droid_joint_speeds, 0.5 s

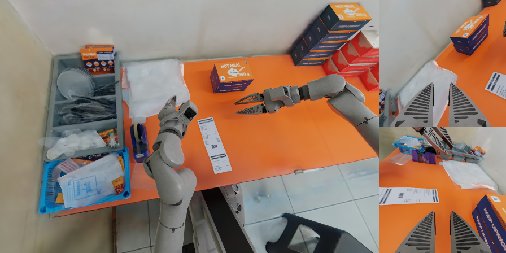R joints -55 -52 -20 -79 12 6 67, 394 -195 95, 26 73 -63, 96 -16 21, 35. L joints 75 10 18 -127 51 46 -50, 450 76 161, 76 -31 -57, -62 -61 -50, 36. Base. Camera 103 181 774, 35 -18 -92, -27 -96 9

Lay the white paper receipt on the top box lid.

[0.39, 0.44, -0.48, 0.44, 0.06, -0.17, 0.03, 0.70, 0.76, -0.43, -0.74, -0.42, -0.61, -0.20, 0.26, 0.70, 0.000, 0.000, 0.000]
